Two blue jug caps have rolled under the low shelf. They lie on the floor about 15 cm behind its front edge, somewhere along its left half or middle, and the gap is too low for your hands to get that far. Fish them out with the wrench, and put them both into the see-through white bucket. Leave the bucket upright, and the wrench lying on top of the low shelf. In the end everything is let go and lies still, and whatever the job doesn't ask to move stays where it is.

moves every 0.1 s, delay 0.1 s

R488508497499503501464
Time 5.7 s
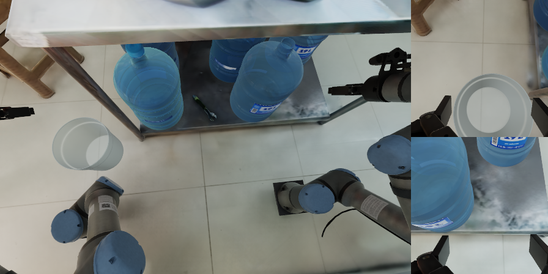C573 R631643337494587549599500512087 L361645310496588548599499510088

R477516494497506501464
R460528490495511502466
R452534488494515502484
R444540487494519503500
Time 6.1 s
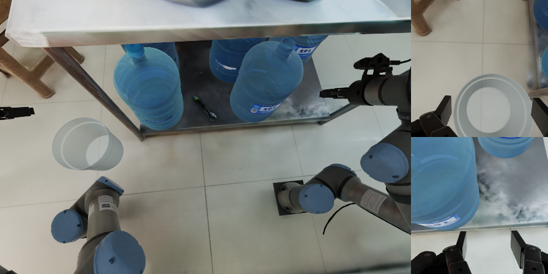C573 R621650335497589546600502502051 L361645310496588548599499510088

R443541487495521504500
R442542488496525504500
R442543489496527503500
R443543491497532502500
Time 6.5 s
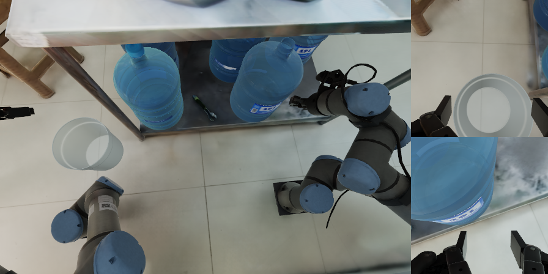C573 R600664330505592540596507473051 L361645310496588548599499510088

R444544492498535502500
R443543496499539502500
R442542501499539502500
R441540508499540502500
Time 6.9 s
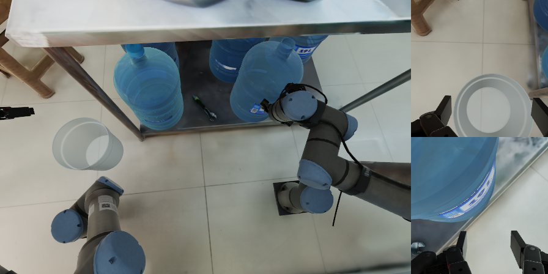C573 R579681327519593532574508433051 L361645310496588548599499510088

R441539513499540503500
R441536519499540503500
R442535523499539503500
R443535528498538504500
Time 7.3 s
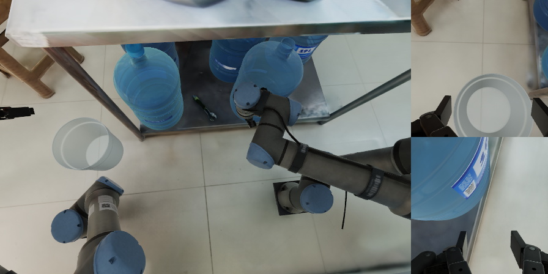C573 R557695332529594518531508405051 L361645310496588548599499510088

R445536531498538505500
R448537534498537507500
R449538536499536508500
R453540539501534511500
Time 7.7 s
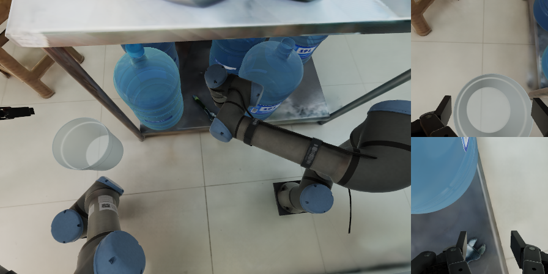C573 R537708344526596502482506402051 L361645310496588548599499510088

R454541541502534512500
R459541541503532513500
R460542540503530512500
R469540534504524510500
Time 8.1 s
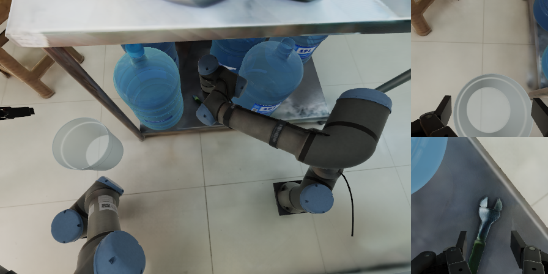C573 R520723358510599496443503418051 L361645310496588548599499510088

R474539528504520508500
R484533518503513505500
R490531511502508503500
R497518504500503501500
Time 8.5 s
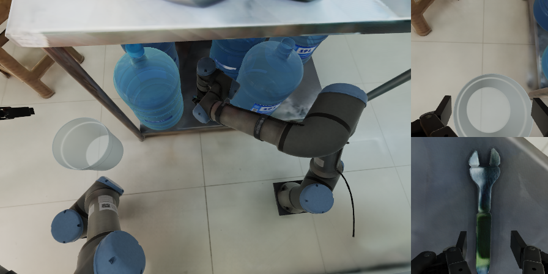C573 R511736368500600500425500434051 L361645310496588548599499510088

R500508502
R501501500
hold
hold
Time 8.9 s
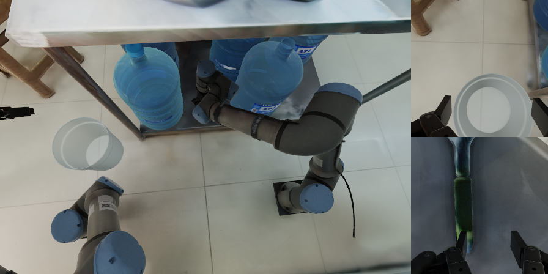C573 R511739368500600499424499435051 L361645310496588548599499510088

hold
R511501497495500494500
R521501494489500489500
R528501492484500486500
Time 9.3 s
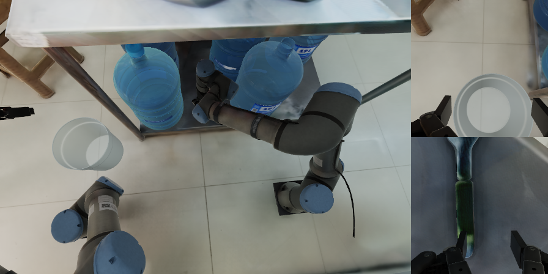C573 R513739368504600496424500435051 L361645310496588548599499510088

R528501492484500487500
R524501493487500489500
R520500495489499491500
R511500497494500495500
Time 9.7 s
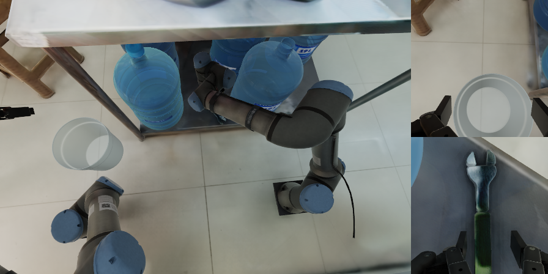C573 R523740365520595477424500435051 L361645310496588548599499510088

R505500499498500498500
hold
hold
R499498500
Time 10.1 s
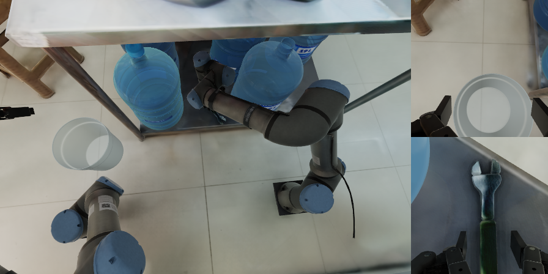C573 R525740364523594474424500435051 L361645310496588548599499510088

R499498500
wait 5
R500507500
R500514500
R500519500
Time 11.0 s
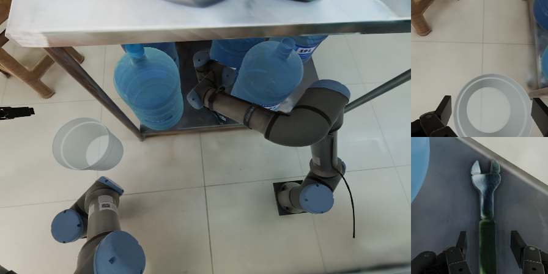C573 R525740364522594475424500435051 L361645310496588548599499510088

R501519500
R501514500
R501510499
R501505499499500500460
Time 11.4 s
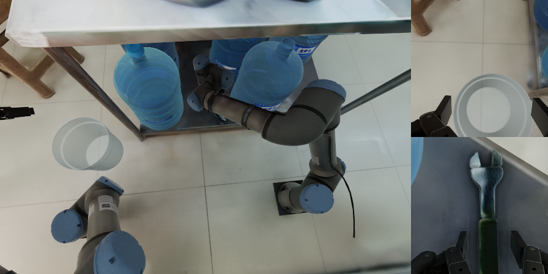C573 R524745365522594475424500435051 L361645310496588548599499510088

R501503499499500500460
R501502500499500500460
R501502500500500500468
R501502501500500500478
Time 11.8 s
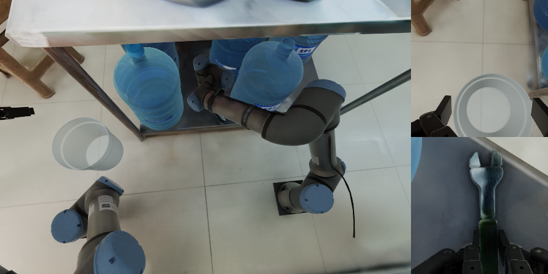C573 R524746364522594474424500435022 L361645310496588548599499510088

R501502500500500500478
R501502500499500499478
R501502500
R501502500
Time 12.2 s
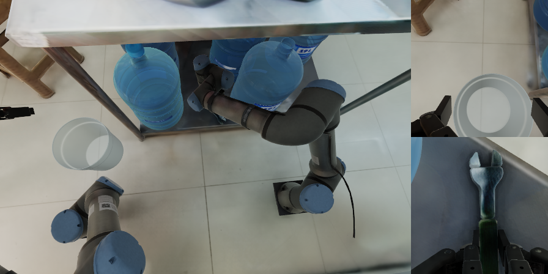C573 R525746364522594474424500435022 L361645310496588548599499510088

R501502500
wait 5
R501490497500498500490
R501477494500496500490
R499468479501485501490
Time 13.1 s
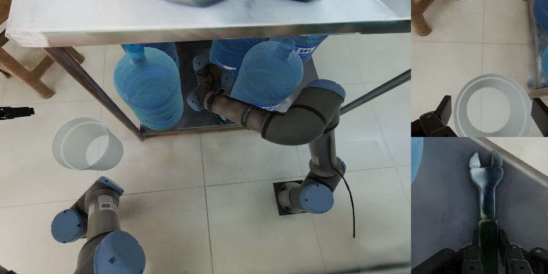C573 R525744364523594474425500434022 L361645310496588548599499510088

R497468465502475502490
R495477446502461503490
R494485437501454504490
R491495433500448503490
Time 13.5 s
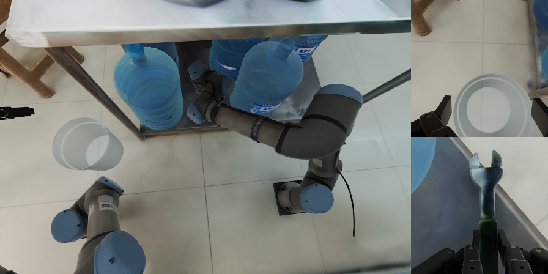C573 R524734350528595485453500412022 L361645310496588548599499510088

R490499435500448502490
R488505438501448501490
R487508441500449501490
R486512446500448500490
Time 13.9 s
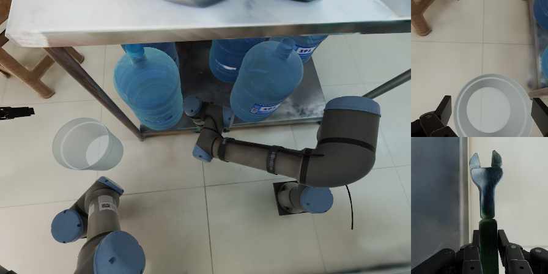C573 R520735326529596505518500402022 L361645310496588548599499510088

R486514450501449499490
R486517457501448499490
R485519462501449499490
R486525474501448499490
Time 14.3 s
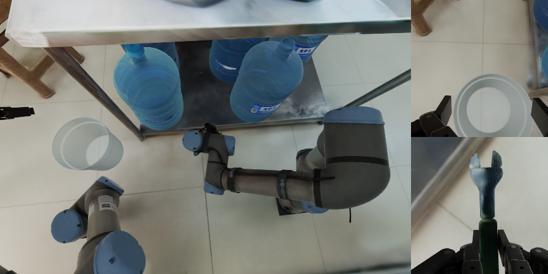C573 R515741308520595522575500434022 L361645310496588548599499510088

R486529482502449500490
R488537496503451500490
R489542502503455499490
R493544505502467499490
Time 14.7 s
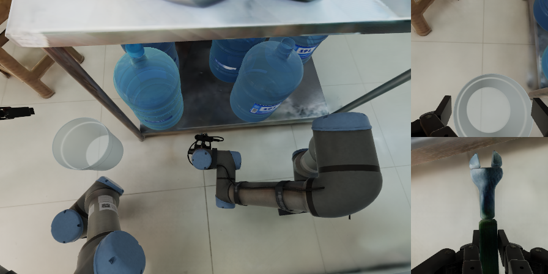C573 R510752303502595532600501493022 L361645310496588548599499510088

R495542503501478499490
R499534502501490500490
R500526502500495499490
R501512501500499500518
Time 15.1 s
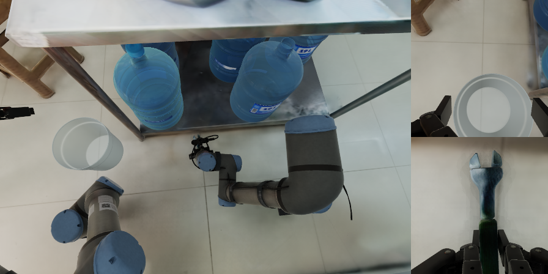C573 R508766304493594534598500520022 L361645310496588548599499510088

R500505500500499499518
R499500500500500500518
R500500500500500500509
R500501494507500502500
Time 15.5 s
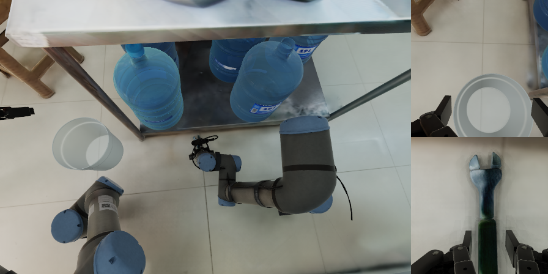C573 R508768304493594533598500520040 L361645310496588548599499510088

R502501488515500503500
R503502483520500504500
R504502484520500504500
R504502484520500504500
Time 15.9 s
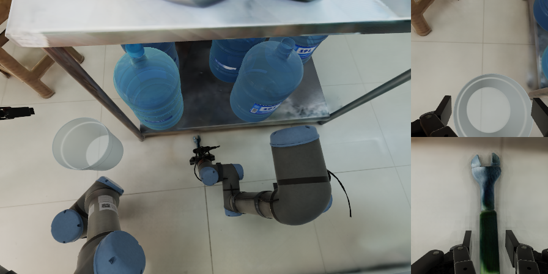C573 R509768300489586550598500520040 L361645310496588548599499510088

R503502484520500503500
R503502484520500503500
R504502483520500504500
R504502483520500504500
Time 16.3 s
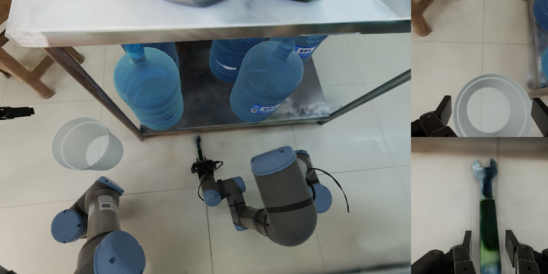C573 R510769294486570570598500520040 L361645310496588548599499510088

R504502484520500504500
R502501490513500502500
R500501495505500501500
hold
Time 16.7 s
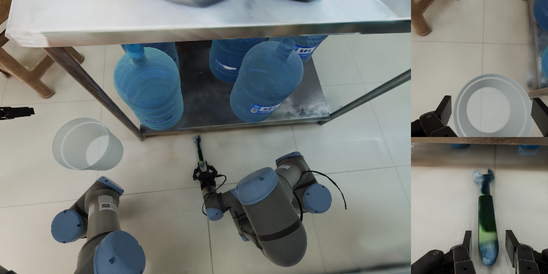C573 R511769289483553583598500520040 L361645310496588548599499510088

hold
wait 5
R501502499
R500502499
R500501499
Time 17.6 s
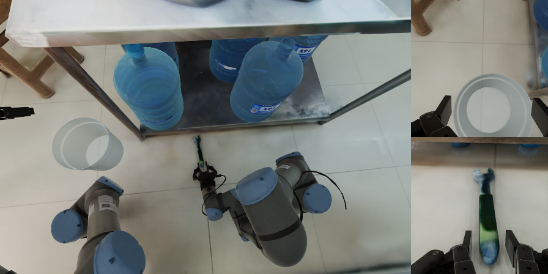C573 R511769289483553583598500520040 L361645310496588548599499510088

R500499500500500500460
R501498500500500500460
R500498500500500500462
R500499500500500500477
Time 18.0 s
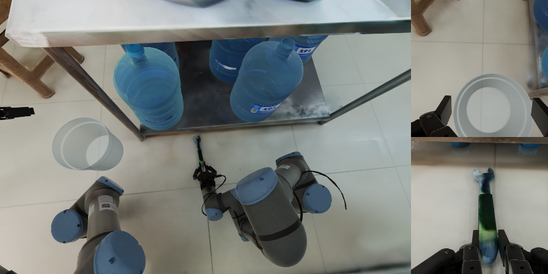C573 R511769289483553583598500520023 L361645310496588548599499510088

R499497504500500500477
R498495507500500500477
R494495523
R490497535
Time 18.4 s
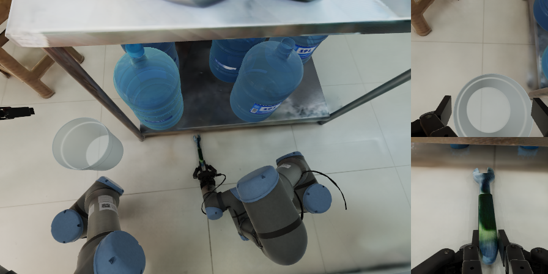C573 R511768291484553583598499520023 L361645310496588548599499510088

R486500550501502500490
R484501554501503500490
R484501558
R486500558
